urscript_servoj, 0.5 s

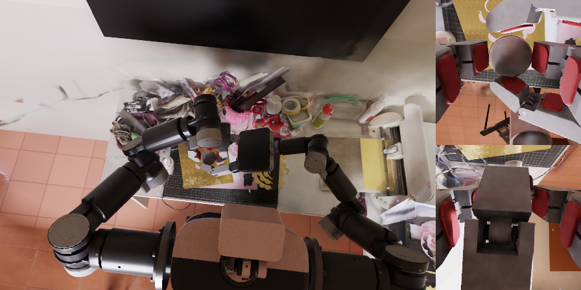R joints -64 103 -136 94 48 -72 -37, 355 129 153, -5 86 -51, -100 -5 1, 50. L joints -154 -116 146 -69 -49 119 -82, 356 117 148, -4 0 -100, 5 -100 0, 50. Camera 6 58 1296, 33 2 -94, 11 -99 1
servoj([-1.1135, 1.8032, -2.3781, 1.6405, 0.8311, -1.2604, -0.6413]) # right
rq_move(135) # right
servoj([-2.6875, -2.0303, 2.5401, -1.2058, -0.8546, 2.0795, -1.4380]) # left
rq_move(135) # left

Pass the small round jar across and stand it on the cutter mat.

servoj([-1.1168, 1.8032, -2.3821, 1.6436, 0.8283, -1.2596, -0.6411]) # right
rq_move(137) # right
servoj([-2.6901, -2.0305, 2.5377, -1.2039, -0.8552, 2.0817, -1.4373]) # left
rq_move(97) # left
